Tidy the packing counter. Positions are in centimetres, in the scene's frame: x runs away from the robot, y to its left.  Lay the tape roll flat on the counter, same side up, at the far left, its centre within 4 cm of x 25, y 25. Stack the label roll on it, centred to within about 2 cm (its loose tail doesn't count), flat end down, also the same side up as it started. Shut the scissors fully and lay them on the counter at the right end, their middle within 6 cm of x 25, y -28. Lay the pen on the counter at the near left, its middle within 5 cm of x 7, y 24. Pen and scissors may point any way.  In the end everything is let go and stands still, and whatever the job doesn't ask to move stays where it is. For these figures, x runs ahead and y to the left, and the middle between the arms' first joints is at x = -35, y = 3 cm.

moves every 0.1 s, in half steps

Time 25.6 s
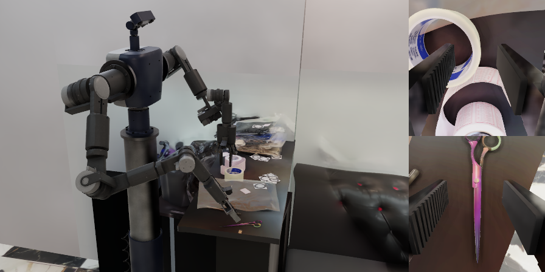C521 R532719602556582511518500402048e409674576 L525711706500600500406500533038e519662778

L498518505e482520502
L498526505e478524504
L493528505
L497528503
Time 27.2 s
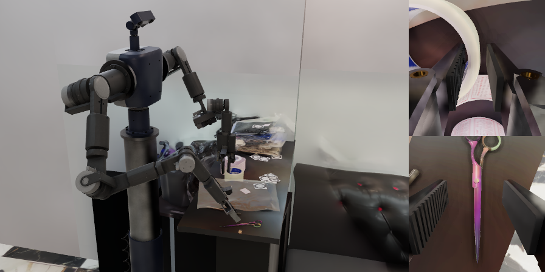C521 R532719602556582511518500402048e409674576 L525722708501600500406500533017e513669781

L500500500500500500491
L501500502500500500493
L500500500500500500495
L500500500500500500495
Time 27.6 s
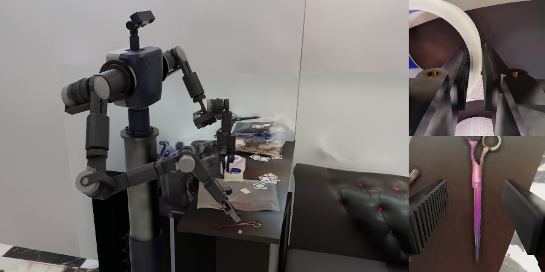C521 R532719602556582511518500402048e409674576 L525722708501600500406500533010e513669781

L500500500500500500495
L500500500500500500505
L500488500
L500476500
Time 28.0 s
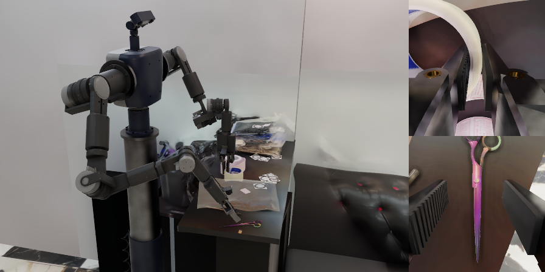C521 R532719602556582511518500402048e409674576 L525721708501600500406501534010e513669780

L499472498
L501480497
L501478497
L500474500
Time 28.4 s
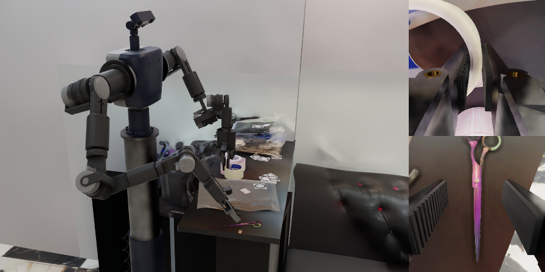C521 R532719602556582511518500402048e409674576 L525717708501600501406501534010e514667779

L501472497
L501484497
L501496497
hold
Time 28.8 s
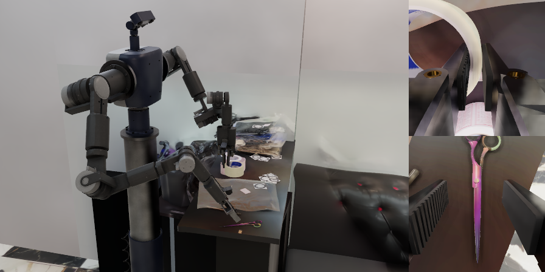C521 R532719602556582511518500402048e409674576 L526713708501600500406501534010e515665777

hold
L517450505500498500500e516476486
L541360515502494499500e542432462
L546336511499492498500e548418455
L527406499e527450474
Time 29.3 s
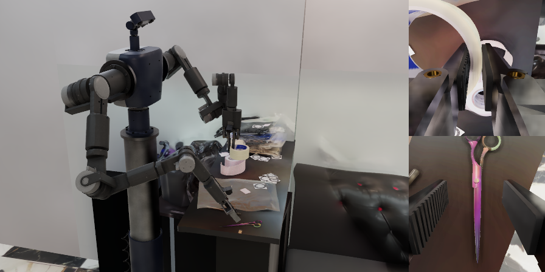C521 R532719602556582511518500402048e409674576 L532691710501600501405501530010e521656772

L507474495
hold
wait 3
L521516505501498502500e507500513
L571556521501488504500e522504545
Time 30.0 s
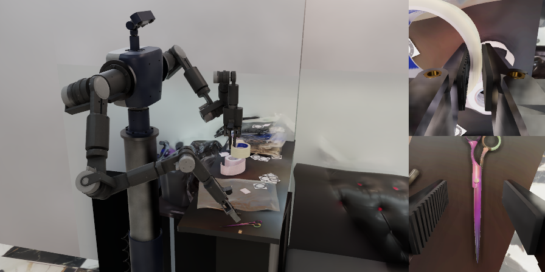C521 R532719602556582511518500402048e409674576 L534692710500600500404500529010e522655774

L629594547501476502500e535506581
L671614586502468499500e541504604
L669606605501470497500e536500602
L619570589501480497500e524498572
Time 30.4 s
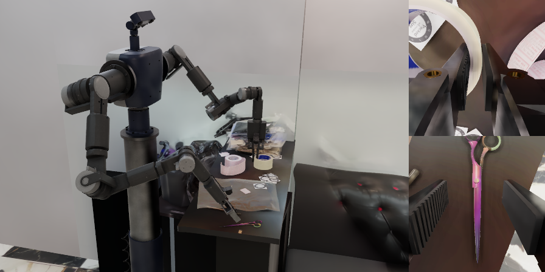C521 R532719602556582511518500402048e409674576 L565712724500600500401500511010e529655790

L551528548502490499500e511498532
L513506512
hold
hold
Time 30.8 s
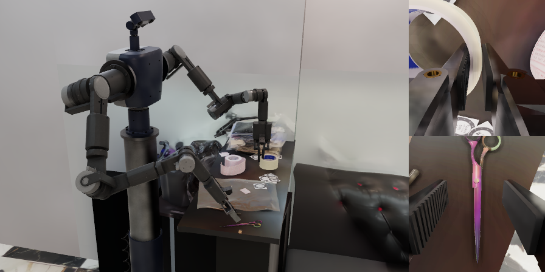C521 R532719602556582511518500402048e409674576 L570715729501600500400500507010e530655794

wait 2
L500512500
L500524500
L499526503
L499524503
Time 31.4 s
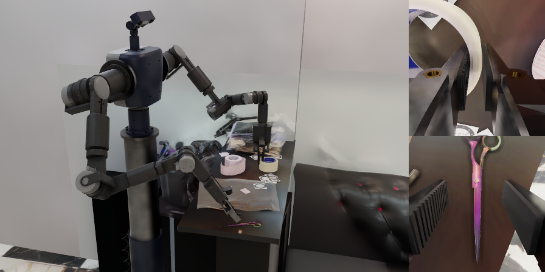C521 R532719602556582511518500402048e409674576 L570718728500600500400500508010e529656795

L498520501
L498518501
L498510501502500499528
L498504501502500499528
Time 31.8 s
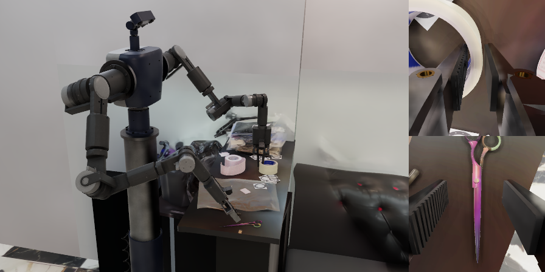C521 R532719602556582511518500402048e409674576 L570721728501600500400501508024e529657795

L500500500500500500521
L500500500500500500505
hold
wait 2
L501488502
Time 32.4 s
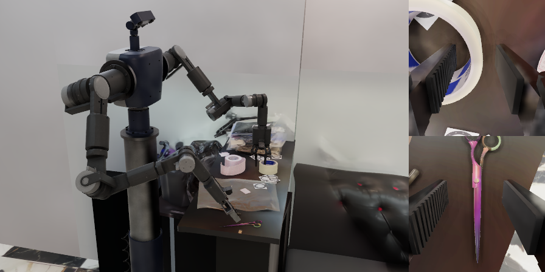C521 R532719602556582511518500402048e409674576 L570721728501600501400501508036e529657795

L501476502
L502474499
L503472497500500500507
L501470497500500500507
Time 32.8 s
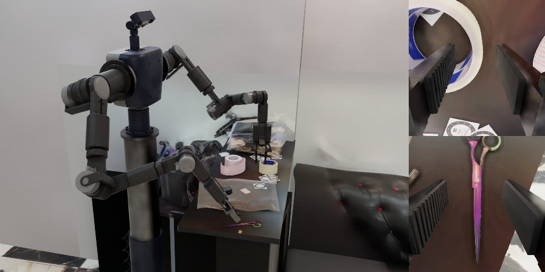C521 R532719602556582511518500402048e409674576 L570716729501600501400501508039e530655794

L501470497497500499505
L502470499
L502480499
L501480497
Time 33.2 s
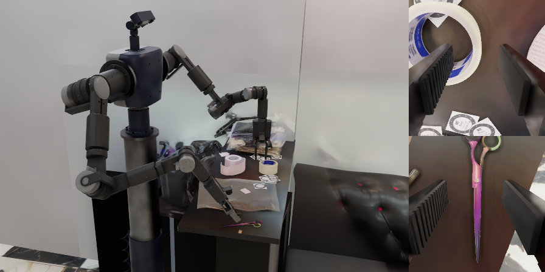C521 R532719602556582511518500402048e409674576 L570711728501600500400501508041e531654794

L500474500
L502478499
L502490499
hold
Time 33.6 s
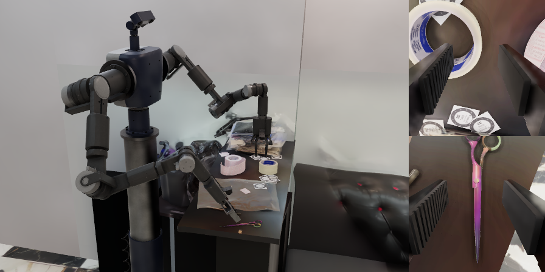C521 R532719602556582511518500402048e409674576 L570708728501600500400501508041e531653793

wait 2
L489502498503500501500e495506491
L458506500508498499500e475526477
L418508502513494500500e449554463
L385508505513490500500e423572451
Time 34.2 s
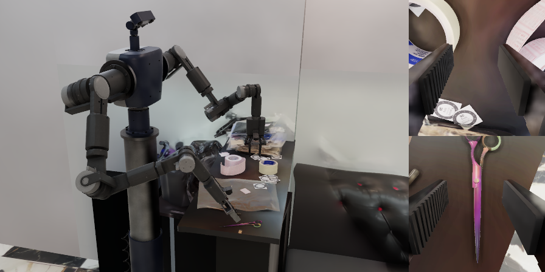C521 R532719602556582511518500402048e409674576 L559708730502600508400501504041e525659788

L370502510511484500500e407580446
L366496518509478501500e398574445
L376492523506476504500e400562451
L397492522504478505500e416546462
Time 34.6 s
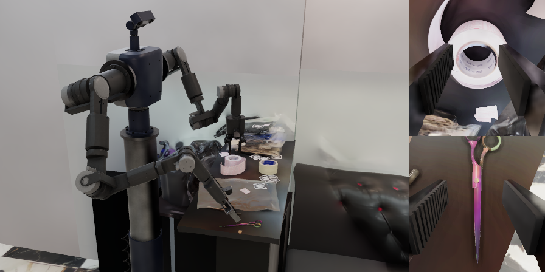C521 R532719602556582511518500402048e409674576 L535707736500599515401502487041e507672779

L433494513501484504500e444526475
L471498502e475510490
L491500499
hold
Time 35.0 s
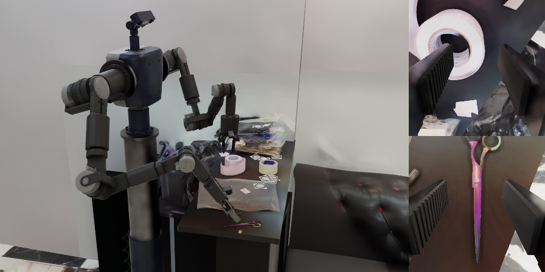C521 R532719602556582511518500402048e409674576 L529706737498599515402500482041e501676776

hold
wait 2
L498510507
L496520512
L495524517
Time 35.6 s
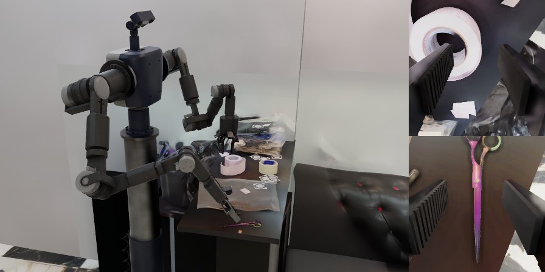C521 R532719602556582511518500402048e409674576 L528708738497599515402500482041e500677778

L496518514e517504534
L499520509e522502537
L504524511
L500528511
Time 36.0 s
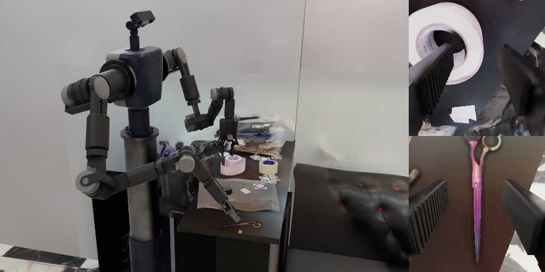C521 R532719602556582511518500402048e409674576 L528712740497599515402500482041e502678783

L498528505
L499530503e510504528
L501518502e517498524
L505518507
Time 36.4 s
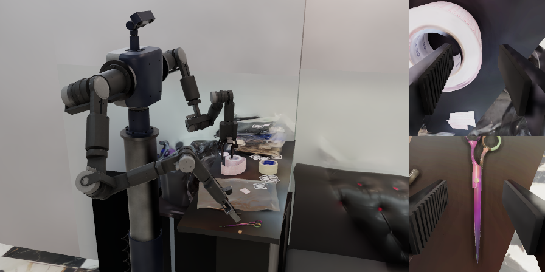C521 R532719602556582511518500402048e409674576 L528716739498599514402501481041e502679786

L500500500500500500500
L500500500
L500512511
L499500509
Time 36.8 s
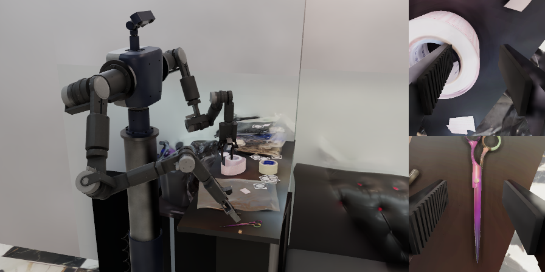C521 R532719602556582511518500402048e409674576 L528716738498599513402501481042e502679786

L498496513
L500494506e502498499
L502496499
hold
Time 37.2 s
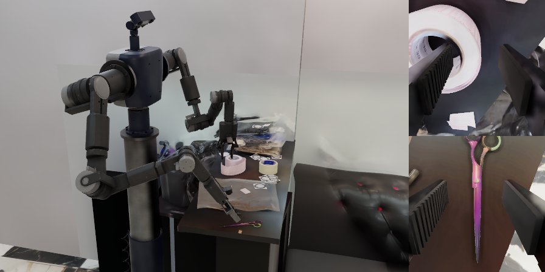C521 R532719602556582511518500402048e409674576 L528715739498599514402501481042e503679786

hold
L501500502
L501500504
L503500503501502502500
L503500503e519492512
L504500505e521492516
L507500508
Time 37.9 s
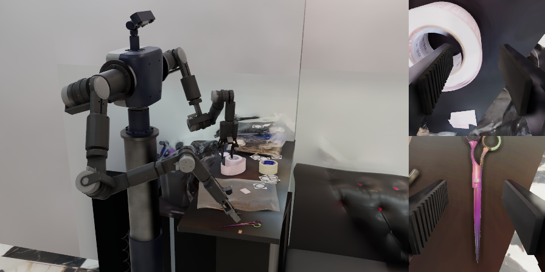C521 R532719602556582511518500402048e409674576 L528715740497599515402499482042e505678788

L504500505
hold
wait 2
L500506500
L500510500
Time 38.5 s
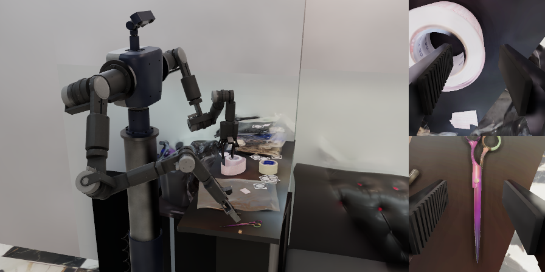C521 R532719602556582511518500402048e409674576 L529715740497599514402500482042e505678788

L500514500
L501514502
L499514503e509498514
L498514501e511496513
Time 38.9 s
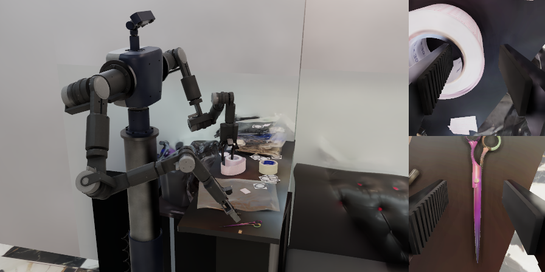C521 R532719602556582511518500402048e409674576 L528718740497599514402499482042e505678790

L503514503
L503514501
L501508502502500499495
L499502503502500499495
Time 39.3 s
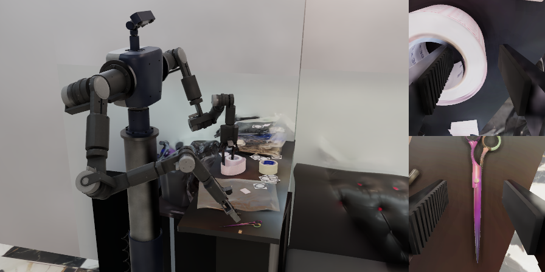C521 R532719602556582511518500402048e409674576 L529720740497599515402500482039e506678792

L500500500500500500490
L500500500500500500490
L500500500500500500490
L500500500500500500490
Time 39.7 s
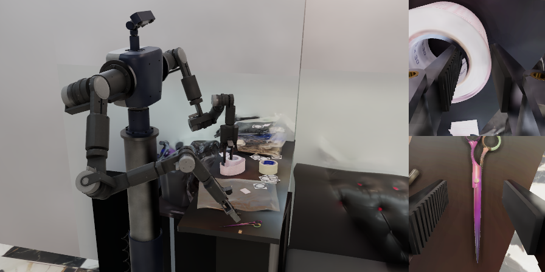C521 R532719602556582511518500402048e409674576 L529720740497599515402500482025e506678792

L500500500500500500490
L500500500500500500490
L500500500500500500490
L500500500500500500495
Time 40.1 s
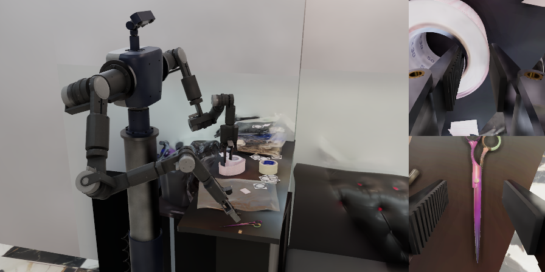C521 R532719602556582511518500402048e409674576 L529720740497599515402500482022e506678792

L500500500500500500495
L500488500500500500495
L500476500500500500505
L500472500
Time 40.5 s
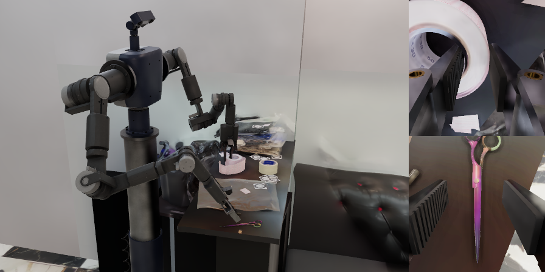C521 R532719602556582511518500402048e409674576 L529718741498599516402500482022e507678791

L502480499
L501480497
L499474498e518486498
L499470498e522482496
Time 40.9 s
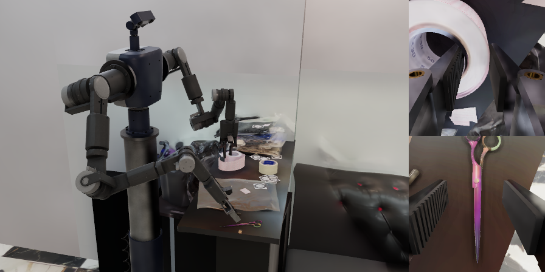C521 R532719602556582511518500402048e409674576 L528713740497599515402499482022e509676789

L504470501
L504470499
L501470497
L501470497
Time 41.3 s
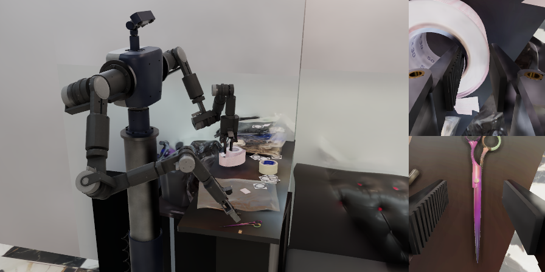C521 R532719602556582511518500402048e409674576 L529708741497599516402500482022e511674788

L501474497e523480500
L501486497e522484507
L504494501
hold
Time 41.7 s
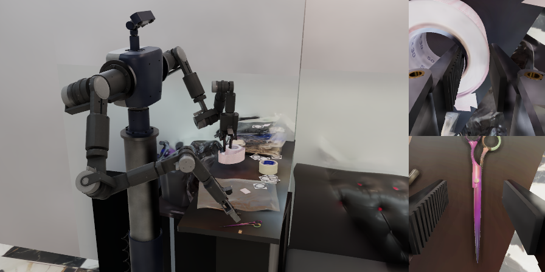C521 R532719602556582511518500402048e409674576 L528704740497599515402499483022e514671787

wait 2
L509498495500502500500e506494498
L534496483502508499500e523478492
L566490472502514499500e541456485
L595480464502516499500e555436481
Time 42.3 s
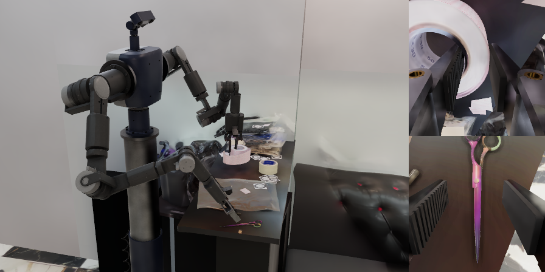C521 R532719602556582511518500402048e409674576 L535704737498599516401500489022e517667786

L616470463502518499500e562418476
L625462464501518497500e562408476
L622458472501516497500e556408478
L610456480499512498500e547414483
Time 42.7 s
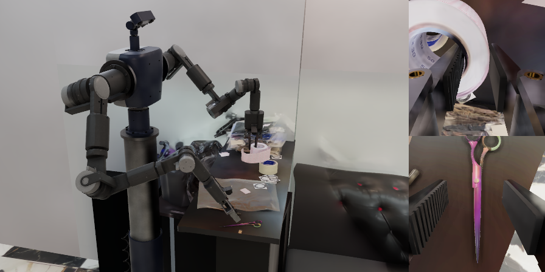C521 R532719602556582511518500402048e409674576 L562697730501598517400500504022e530649782

L586460486497510499500e536430487
L553472494e521456493
L523488498e509480497
L506496500
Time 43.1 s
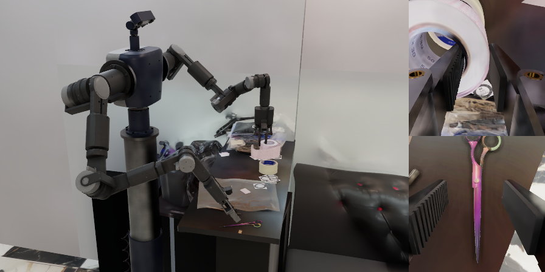C521 R532719602556582511518500402048e409674576 L571693729502599516400501507022e534640780

hold
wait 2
L500512500
L500522500
L498526501
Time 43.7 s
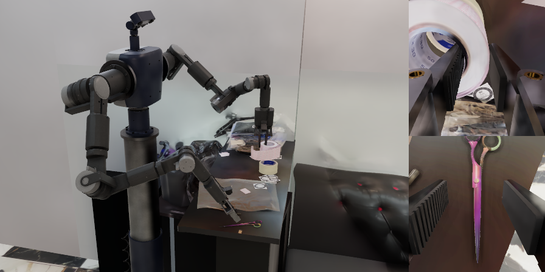C521 R532719602556582511518500402048e409674576 L571694728502599515400501508022e534641781

L498528501
L498528501e504502511
L499528503e505500513
L502526506
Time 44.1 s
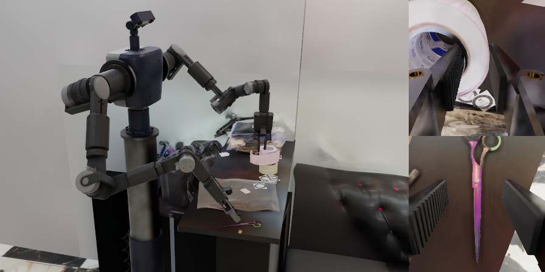C521 R532719602556582511518500402048e409674576 L570700727502599515400500509022e534642782

L501526502
L501524502
L499522503
L498518501
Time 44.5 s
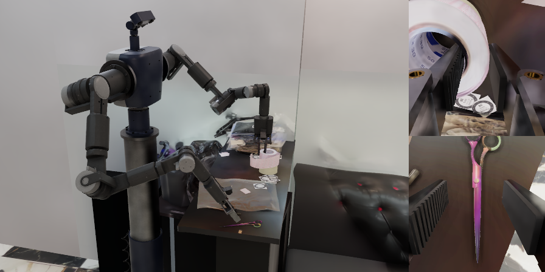C521 R532719602556582511518500402048e409674576 L570705727502599515400500508022e534644783

L498516501
L501510502500500500520e505496509
L501504502500500500520e506492506
L501502504502500499516
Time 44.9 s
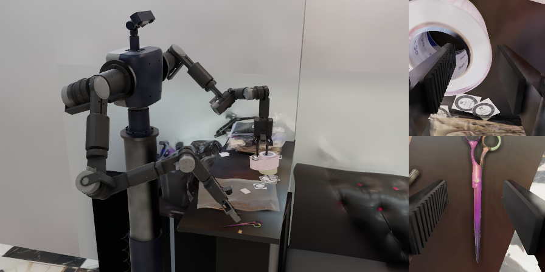C521 R532719602556582511518500402048e409674576 L571707728502599516400501509038e534644784

hold
hold
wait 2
L500488500
L500476500
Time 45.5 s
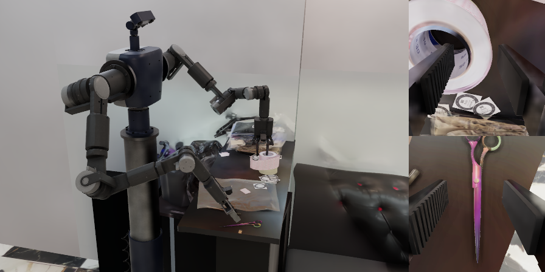C521 R532719602556582511518500402048e409674576 L571706728502599516400501508040e534643784

L500470500
L500472500
L501472497498500501505
L501470497500500500505
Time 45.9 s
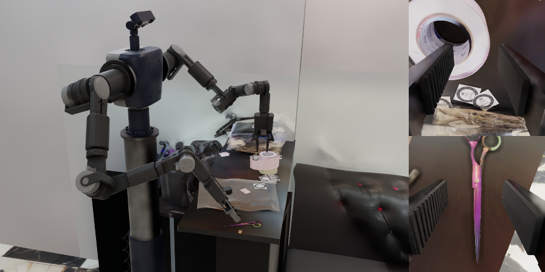C521 R532719602556582511518500402048e409674576 L571700728502599516400501508041e535641784

L502470499
L501480497e510482505
L501492497e508488506
L503496503
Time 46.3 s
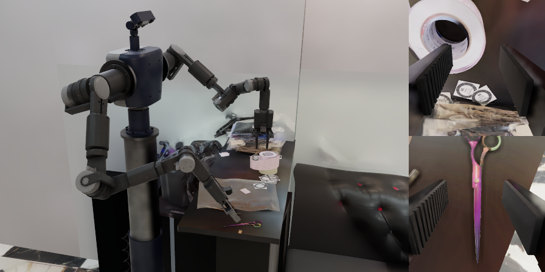C521 R532719602556582511518500402048e409674576 L570697728501599516400500509043e537638784

hold
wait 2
L504492511496500501500e505500515
L512470545491498505500e517498553
L520442586485496505500e528494596
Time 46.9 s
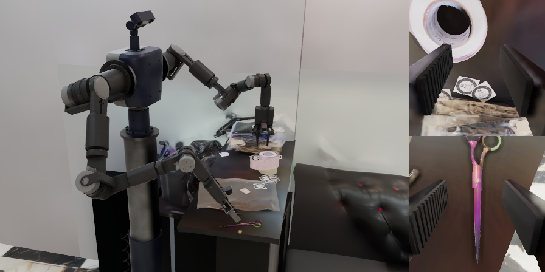C521 R532719602556582511518500402048e409674576 L571692733499599511400498508043e538638791

L524418617482498502500e529488628
L523408630484500497500e523482636
L517416619487500494500e514478618
L511444583492500496500e505484581
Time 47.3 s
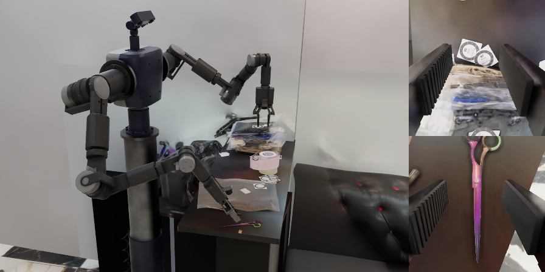C521 R532719602556582511518500402048e409674576 L575676756500600501400500508043e543635813

L507476538e501492534
L503494509
hold
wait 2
R499500504e502498499
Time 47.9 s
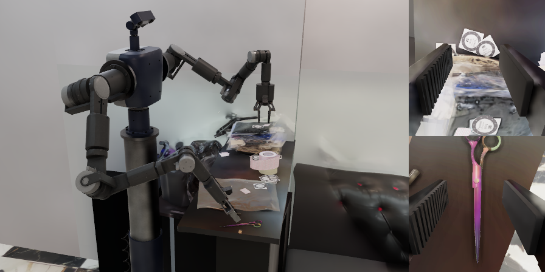C521 R532719602556582511518500402048e409674576 L576674760500600500400500507043e543634818

R502500516503502501500e508496499
R501498532506504504500e517494500
R502496546509506507500e527490499
R500494559510508509500e535486498
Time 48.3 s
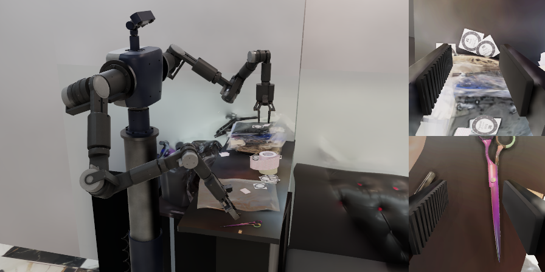C521 R531719608553584512513506401048e413672575 L576674760500600500400500507043e543634818

R499492568510508509500e542482498
R496492572508510510500e546478498
R493492570507512513500e552472498
R488492568505514513500e556468497
